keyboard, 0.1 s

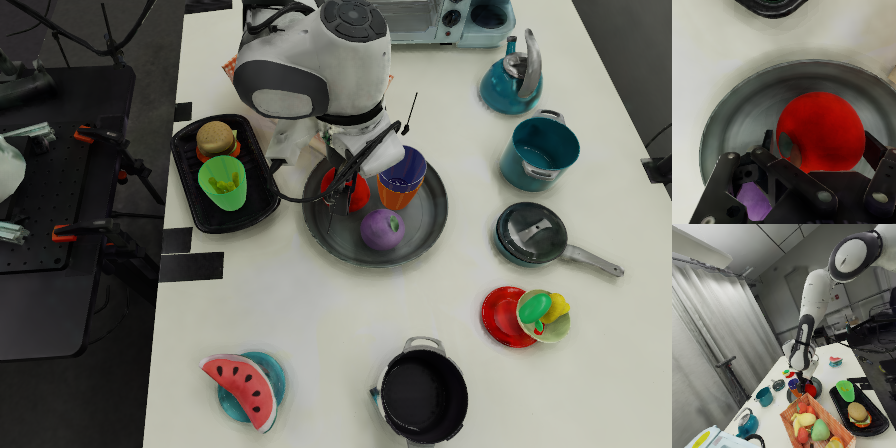R 18 649 394, 0 100 0, 24 0 97, 88. Camera 692, 0 89 45, 100 0 0

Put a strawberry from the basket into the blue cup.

-
